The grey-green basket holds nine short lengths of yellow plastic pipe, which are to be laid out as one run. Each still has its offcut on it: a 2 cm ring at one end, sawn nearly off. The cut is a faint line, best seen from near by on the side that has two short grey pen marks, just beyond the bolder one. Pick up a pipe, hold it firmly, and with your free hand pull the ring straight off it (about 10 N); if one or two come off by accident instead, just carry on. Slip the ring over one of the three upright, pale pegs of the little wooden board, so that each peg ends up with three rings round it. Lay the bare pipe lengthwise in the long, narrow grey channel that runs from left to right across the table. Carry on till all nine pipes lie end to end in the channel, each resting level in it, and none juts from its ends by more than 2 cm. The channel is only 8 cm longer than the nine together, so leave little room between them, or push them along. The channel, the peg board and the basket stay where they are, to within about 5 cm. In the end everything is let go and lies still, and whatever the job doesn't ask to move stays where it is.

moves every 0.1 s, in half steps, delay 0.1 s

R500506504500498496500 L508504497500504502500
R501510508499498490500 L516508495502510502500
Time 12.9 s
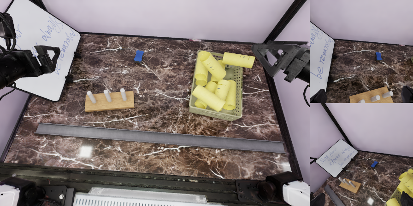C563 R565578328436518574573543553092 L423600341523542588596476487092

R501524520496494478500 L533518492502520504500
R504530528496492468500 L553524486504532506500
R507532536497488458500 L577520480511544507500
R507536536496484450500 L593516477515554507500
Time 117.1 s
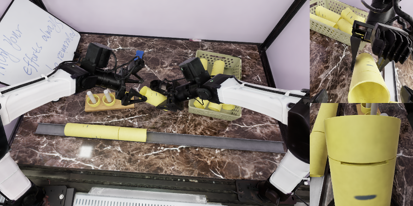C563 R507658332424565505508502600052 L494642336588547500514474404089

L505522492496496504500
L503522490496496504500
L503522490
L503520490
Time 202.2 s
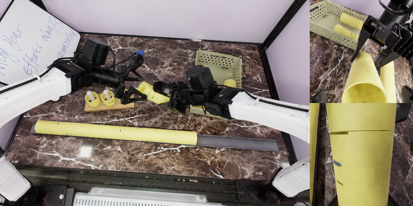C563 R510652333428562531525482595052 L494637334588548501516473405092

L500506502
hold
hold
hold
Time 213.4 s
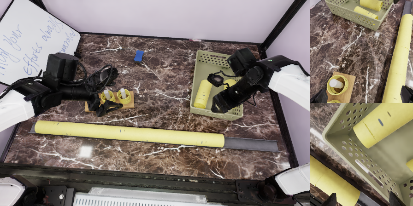C563 R566655327477597504587519545064 L472635328579555527534497406091

R511476561490560505500 L524444502514502479500
R511476561490560503505 L516452501513502485500
R511476561490562503505 L514456499511504489500
R512476559490562503505 L512460497511504491500
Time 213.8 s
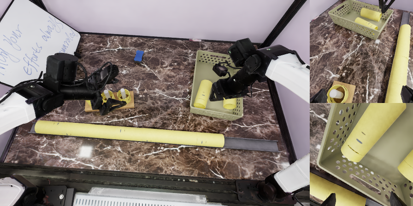C563 R566654337477597506596522516069 L474633329582550529535497406091

R514476559488562503500 L512462497511504491500
R516476557490558503500 L510464497509502491500
R516478551490554503500 L508472499508502493500
R515480541492546503500 L504486502
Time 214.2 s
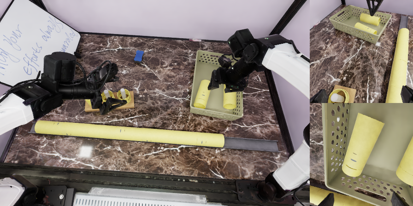C563 R567653344477597507597523492070 L475628329584546530533500406091

R514480533494538500500
R514480529496532500500
R514482525496528500500 L500502502
R514482525496526500500
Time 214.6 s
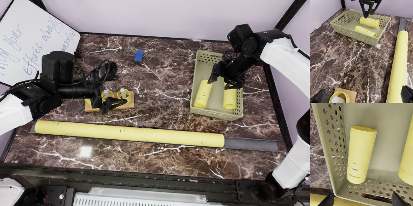C563 R567653348477597507594524476070 L475628328584545530533500406091

R516482521498520500500
R514482523498520500500
R514482521498520500500
R513482519500516500500
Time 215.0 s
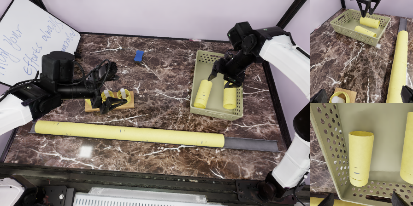C563 R567652350478597507592524467070 L475628328584545530533500406091

R513484513500510498500
R515486507502506498500
R513484509
R513486509
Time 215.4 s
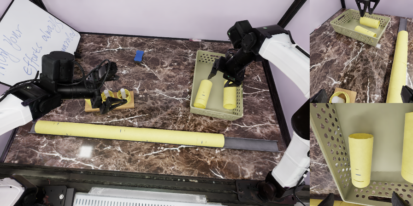C563 R567652351478597507590523464070 L475628329584545530533500406091

R513484509
R513486509
R509488507 L500504502
R506496504 L500506500
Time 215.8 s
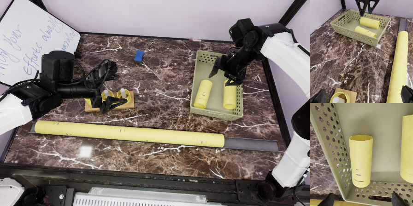C563 R568650352477597508590524463070 L476628329584545530533500406091

L500504500
hold
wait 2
R498512500
R492524501
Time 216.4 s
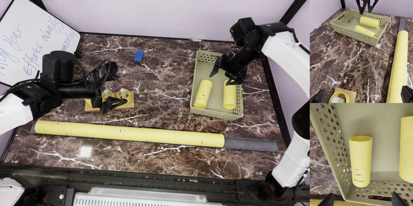C563 R568650352478597508590524463070 L476628329584546529533500406091

R482552501
R476580502
R480574499
R470578504
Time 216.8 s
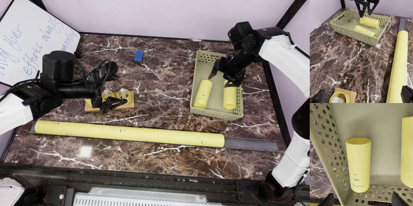C563 R568657351479597507590523462070 L476628329584546529533500406091

R469574508
R470574506506500500500
R472574504
R476566506
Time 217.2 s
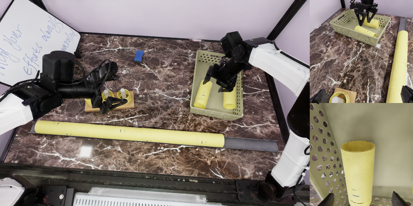C563 R565667352479597508590522462070 L476628329584546529533500406091

R479554510
R482548505
R484542501
R486538497
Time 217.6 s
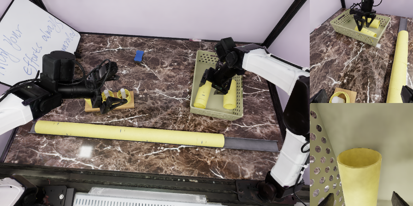C563 R563672354479597510589523462070 L476628329584546530533500406091

R488538495
R488538495
R489532491
R489530491
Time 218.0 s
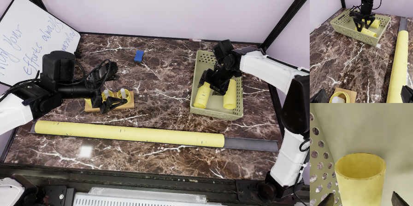C563 R562675355479597511589524462070 L476628329584546530533500406091

R489530491
R489528491
R491526489
R493524486
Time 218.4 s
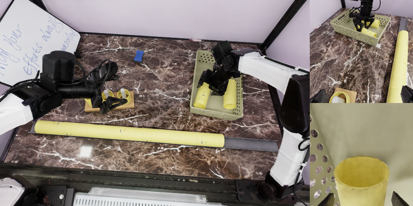C563 R562676355479597511589524462070 L476628329584546530533500406091

R493520486
R493518486
R493518486
R493516488
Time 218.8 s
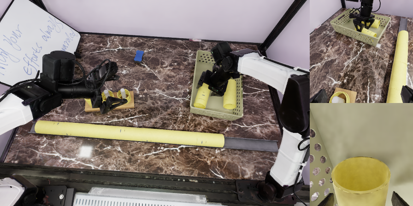C563 R561678354479597510590524462070 L476628329584546530533500406091

R496510494
R498504500
hold
hold
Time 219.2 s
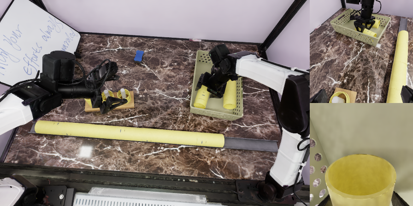C563 R561679353479597510590523463070 L476628329584546530533500406091

hold
hold
R502500498500500500460
R502500498500500500460
R502500500500500500460
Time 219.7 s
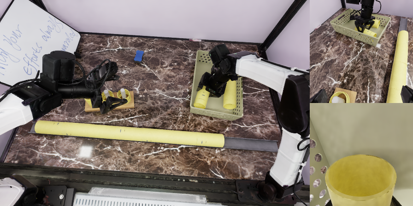C563 R561679354479597510590523463051 L476628329584546530533500406091

R502500500500500500460
R502500498498500500460
R502500498500500500460
R502490500
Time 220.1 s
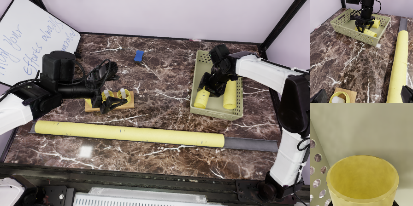C563 R561679353479597510590523463051 L476628329584546530533500406091

R502482500
R502460500498500502490
R500436500
R498408502495502508490
R493382511495504512490
R493382511495506514490
R478386498488508521490
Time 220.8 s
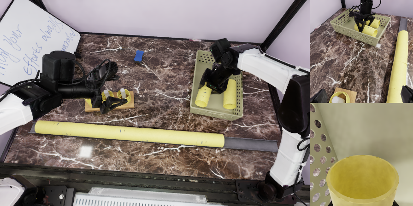C563 R560669355478597507590523462051 L476628329584546530533500406091

R469394484480510524490
R463402483478510526490
R440420478476510526490 L502502500502498502500
R426442469472510526490 L506504500504496504500
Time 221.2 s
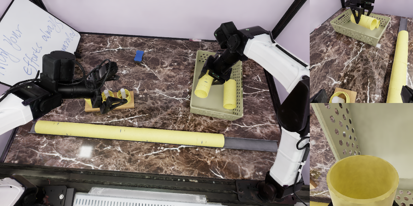C563 R556655356470595504586529457051 L476628329584546530533500406091

R415452466470510526490 L510506499506496506500
R399460463472508528490 L514508499511492509500
R391462464474508530490 L516508499515488513500
R389466466474510530490 L518510501519486517500
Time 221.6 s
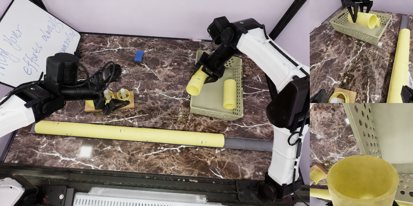C563 R544652353462592495581531450051 L478630327581549532535504406091

R416470476480510526490 L512504505519488513500
R416474480480510526490 L511500509523484512500
R412476480478510528490 L513500511525482514500
R398476481478510530490 L521502509529480518500
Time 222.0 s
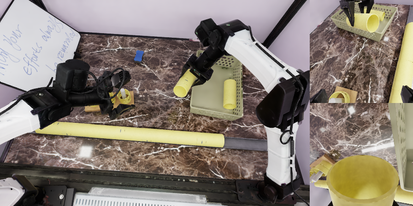C563 R533652350455588489576532444051 L482632326575553539538513409091

R410476481482508527490 L515496509525484514500
R408480479482508527490 L511500517527482516500
R405480487484510529490 L508504523527480518500
R397484492482510531490 L514508521530480520500
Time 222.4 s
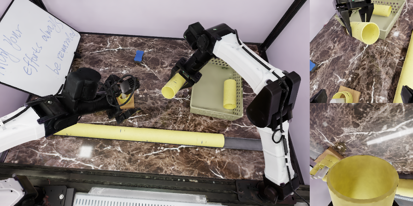C563 R521653346448584483572532438051 L485632324569554549542525413091

R411486494486508529490 L513508519525484516500
R417486492488506529490 L508506523523484516500
R427480495490506527490 L502502528523484514500
R433482495490506527490 L504498528523486512500
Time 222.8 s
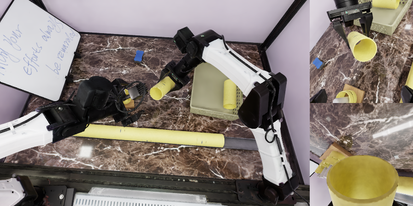C563 R511656346441579481567534434051 L487635324561556557544536418091

R439490490488504523490 L506496526521488511500
R445494490488502521490 L508492523519490507500
R455492489489500519490 L506488522516492505500
R461490491491500517490 L506486522516494503500
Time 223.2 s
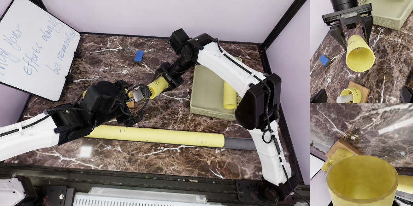C563 R505658345437575480563534431051 L488637325555556562545542421091

R463486493491500517490 L506484522514496503500
R463484491491500517490 L507486520514496503500
R463488489491498517490 L507488518512496503500
R463486489493498517490 L509486517512496503500
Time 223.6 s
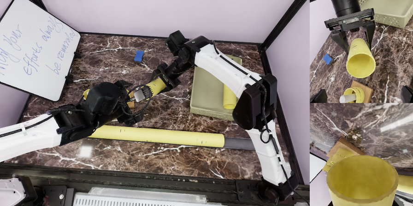C563 R502659345435574480561534429051 L488638326553555564545546423091

R469482490495498516490 L509484517512496501500
R475480490495498514490 L507482518512496499500
R481482489495496512490 L509478517510498497500
R483478491495496512490 L507478516510498497500
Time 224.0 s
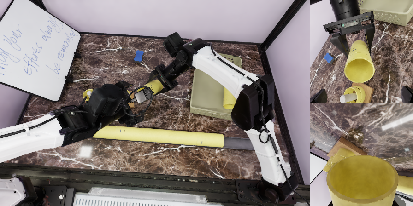C563 R500660345434573480560535428051 L488638326551555566545548425091

R483476491495496512490 L507478514508500497500
R483476491495496512490 L507480514508500497500
R485478493497496512490 L507482512506500498500
R488480495499498510490 L505486508
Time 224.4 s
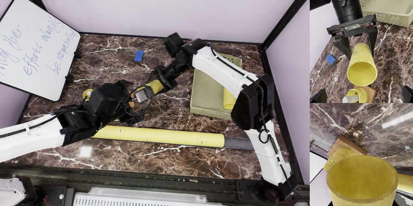C563 R499659344432570477560535428051 L489636327552553567545550426091

R490484499500498506490 L502492504
R494486500 L498498502
R496490502
hold
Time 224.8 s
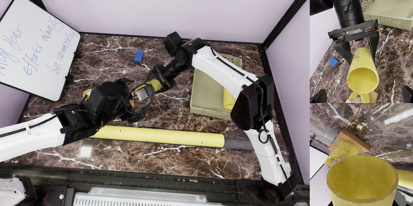C563 R498656344430568477559537429051 L489635328552552568546550427091

R504502500
R504502500
R504502500
R504502500
R504502500
R502502502
R502502502
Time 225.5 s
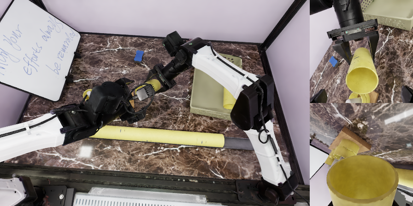C563 R498656344430568477560536428051 L489635328552552568546550427091

hold
R502502502
R502502502
R502502502 L500506504
R502504502 L501510510500502500500
R502502502 L505518520500504500500
L510522525
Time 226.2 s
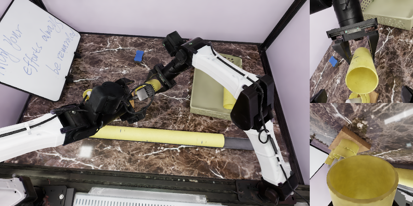C563 R498656344431568477560536428051 L489636328552552568545550426091

L512518525
L514510521502506496500
L517500519504506494500
L518496521504504494500
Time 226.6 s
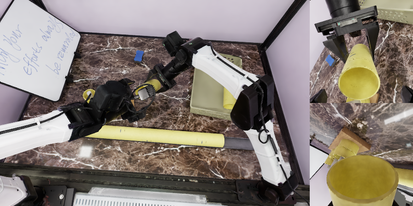C563 R498656344431568477560536428051 L490641331552554566543550425091

L518498521504504494500
L515498515504502494500
L513498515504502494500
L513498515504502494500
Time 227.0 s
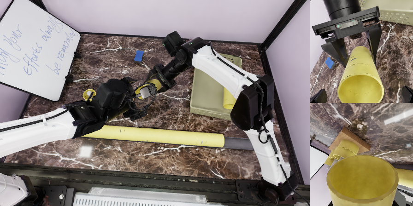C563 R498656344431568477560536428051 L491642333552554566543551425091

L511498513
L509496511
L507492508
L507490508
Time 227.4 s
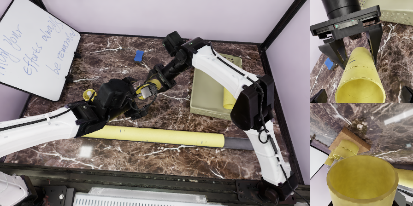C563 R498656344431568477560536428051 L492643334553553566543551425091

L506490506
L504492506
L504492506
L504494504
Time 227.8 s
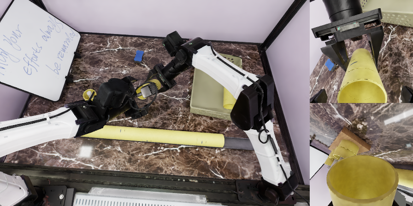C563 R498656344431568477560536428051 L492642335554552567544551425091

L504498502
hold
hold
hold
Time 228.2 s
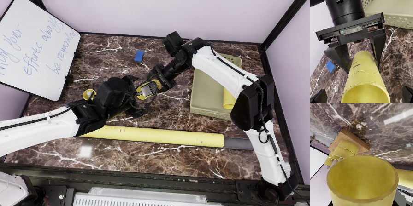C563 R498657344431568477560536428051 L493642335554551567544550426091

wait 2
L500500498498500502460
L500500498498500502460
L498502498498500502460
L498502500500500502460
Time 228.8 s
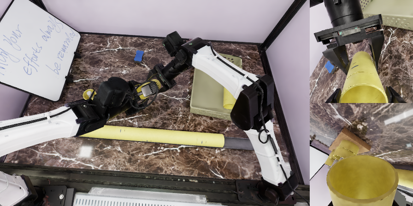C563 R498657344431568477559536428051 L493642335555551566543550425052

L496502500500498502460
L496502500500498502460
L496502500500498502460
R500502502 L494498496
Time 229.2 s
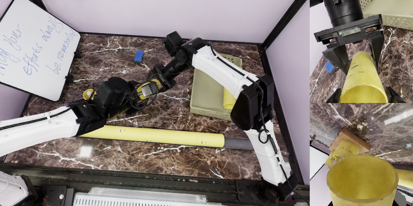C563 R498657344431568477559536428051 L493642335555551566543550425052

R502504502 L491494493
R504506506 L487486483
R505510510 L478476474
R507516514 L469466464
R509522517 L462456453
R520530527 L460450447
R531542536506500494490 L458452443
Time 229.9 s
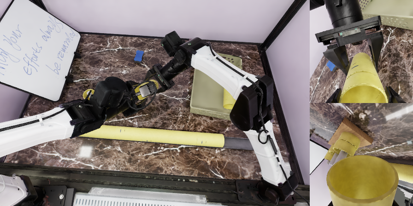C563 R495653341428564473560538430051 L491638332554552566543551425052

R553546540511496489490 L454462449494498502490
R571550543515494485490 L449472456488496505490
R575514513519480491490 L442504480477496512490
R565476479526464496490 L438536499463494519490
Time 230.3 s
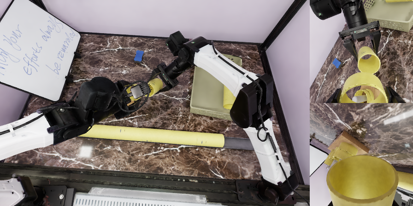C563 R504659347431568476562539432051 L485630326554553566542550425052

R563454457530452498490 L433550517456494523490
R566434447532446500490 L432554527450494524490
R576422448534444502490 L436568525444498526490
R579420450536444503490 L435578517440500528490
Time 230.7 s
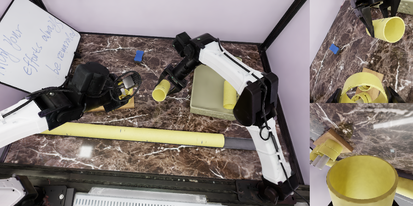C563 R512657341439572468576544452051 L475634334543569558543541419052

R587434454536444501490 L435578511438502529490
R589452451534444500490 L432574507438504529490
R590472445530442496490 L432572505438504527490
R588486445528440494490 L430570503438504527490
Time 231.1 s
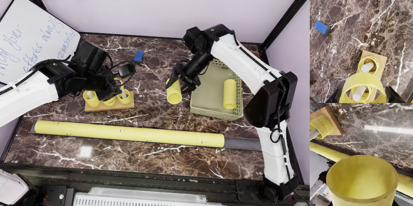C563 R525650335447578465585550483051 L465643344530588538542523412052

R589490449527440492490 L435566495440504524490
R591490449528440494490 L439560490444504524490
R591488451530442494490 L452546479451504518490
R593484451530442494490 L462536473459504515490
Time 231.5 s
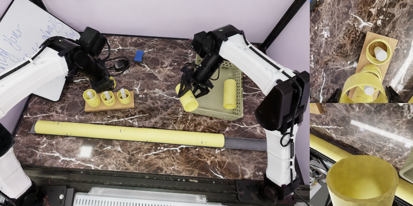C563 R536651329458583462587548508051 L458650350520596521541511410052

R591484455530442494490 L475522464469504508490
R589488457530440494490 L487514463478504504490
R589492457530440494490 L493510464482504501490
R589496459530440494490 L496508470486502499490
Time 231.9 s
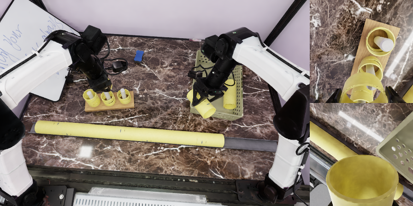C563 R548650322470588463583543536051 L455652349517598513540506409052

R588496463530440494490 L496508474486502499490
R586496468532440494490 L498506476488502499490
R584502470530440494490 L499506480490502499490
R584510468530440494490 L499506486492500499490
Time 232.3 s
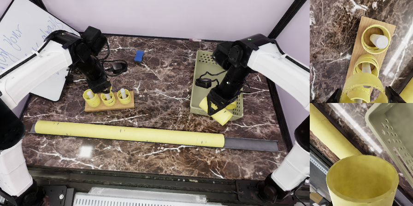C563 R561649315481593468571535561051 L455652346517598510540502408052

R584518470530442494490 L497504492
R582526470530442494490 L498504496
R580530474532442494490 L498504498
R578534476532440494490
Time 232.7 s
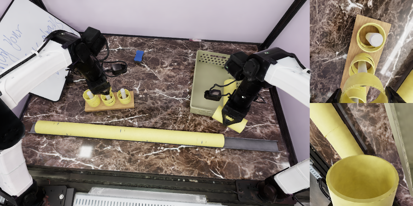C563 R573653308490597476553525581051 L455652345518598507540500408052

R579536478532440494490
R579536478530440494490
R556524492524454494490
R546524493522458494490
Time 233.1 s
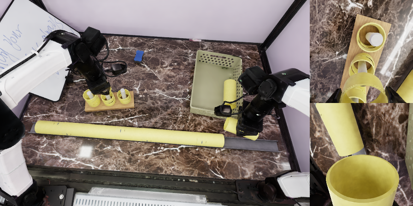C563 R584658302496599487532513594051 L455652345518598507540500408052

R538526495520460495490
R537530487516464495490
R527528486512470495490
R512524493512476495490
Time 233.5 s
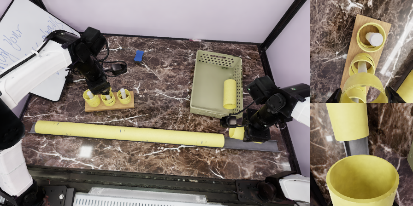C563 R588662299497600495517506598051 L455652345518598507540500408052

R504526494508480495490
R502522494508484495490
R498518496506488496490
R492514497504490496490
